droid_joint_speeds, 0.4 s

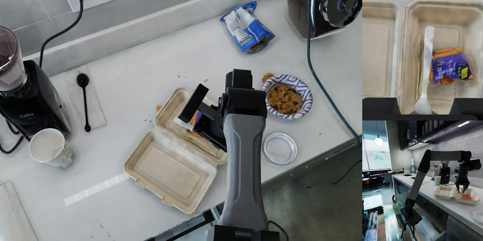R joints -34 113 112 -81 -17 -66, 326 -205 79, 26 18 -95, 55 -84 0, 23. Camera 153 1 776, 37 -19 -91, -46 -89 0

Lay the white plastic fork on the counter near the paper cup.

[0.00, 0.01, 0.02, -0.02, -0.01, -0.01, 0.77]
